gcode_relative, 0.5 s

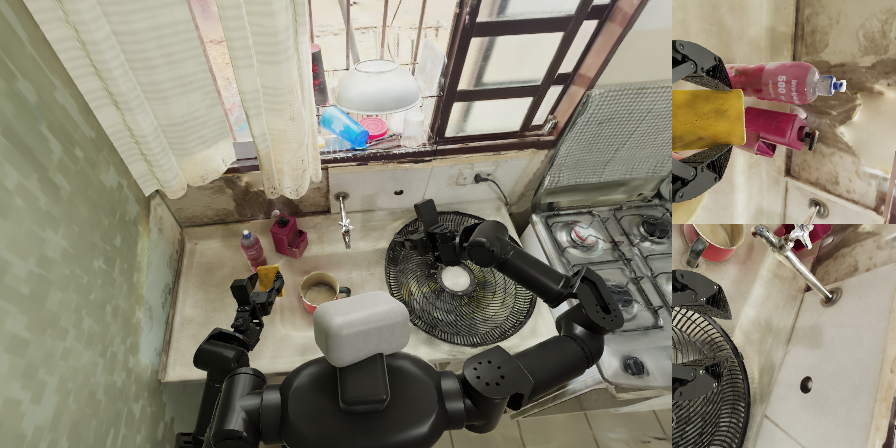R 519 -195 192, 64 28 -71, 41 -91 0, 41. L 462 244 108, 91 -15 -38, -9 -98 16, 63. Camera -116 37 1213, 56 -2 -83, -7 -100 -2

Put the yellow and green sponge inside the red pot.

T1 G91 G1 X0.0 Y0.0 Z0.0 A0.0 B0.0 C0.0 S42.5
T2 G91 G1 X1.4 Y-60.2 Z1.4 A2.0 B-4.2 C-9.5 S58.6
